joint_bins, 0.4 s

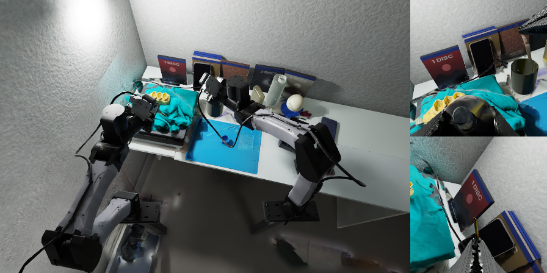R joints 36 101 71 16 -4 -35, 438 23 254, 74 63 -24, 64 -55 54, 3. L joints -10 50 44 -11 16 18, 311 204 290, 85 -44 -28, -51 -84 -22, 31. Camera -160 31 946, 47 -1 -88, -1 -100 0

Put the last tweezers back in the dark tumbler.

125 141 104 167 125 128 0 128 128 128 128 128 128 76
